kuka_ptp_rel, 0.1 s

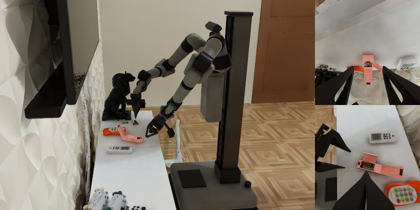R joints -37 29 -52 -110 19 47 -36, 433 86 132, 9 66 -75, 99 -15 -1, 0. L joints -74 55 -114 -107 -94 4 -21, 364 154 57, 54 -24 -81, 41 91 0, 57. Camera 497 1795 823, -10 -93 -34, -99 11 0

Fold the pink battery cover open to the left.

R: PTP_REL {A1 0.00, A2 0.00, A3 0.00, A4 0.00, A5 0.00, A6 0.04, A7 0.07}
L: PTP_REL {A1 -0.29, A2 0.31, A3 -0.16, A4 -0.25, A5 -0.07, A6 -0.04, A7 0.10}
L: GRIP(57.6)
